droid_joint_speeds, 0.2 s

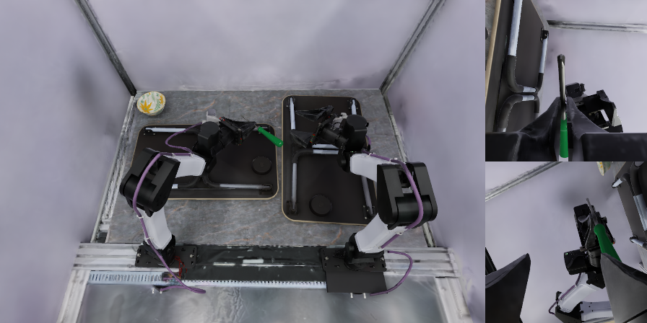R joints 4 97 45 42 -44 104, 409 -130 215, 65 75 -12, -35 16 -92, 73. L joints -25 107 50 49 12 -87, 432 24 171, 78 -61 -14, 11 -10 99, 5. Camera -134 17 944, 47 4 -88, 2 -100 -3

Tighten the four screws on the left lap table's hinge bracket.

[0.00, 0.00, 0.00, 0.00, 0.00, 0.00, 0.19, -0.30, 0.60, 0.25, 0.86, -1.06, 0.10, 1.00]
